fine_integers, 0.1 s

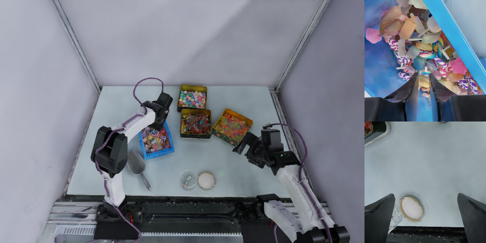R 222 -239 135, 59 19 -79, -34 -83 -45, 84. L 387 176 99, 44 15 -89, -29 -91 -30, 13. Camera -159 30 951, 56 0 -83, 0 -100 0
22168,-23859,13471,-25956,6678,-7788,8440,38702,17632,9857,-27957,5148,-6115,1318

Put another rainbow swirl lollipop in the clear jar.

22180,-23857,13483,-25954,6672,-7797,8440,38900,17651,9088,-28009,5214,-6222,1219
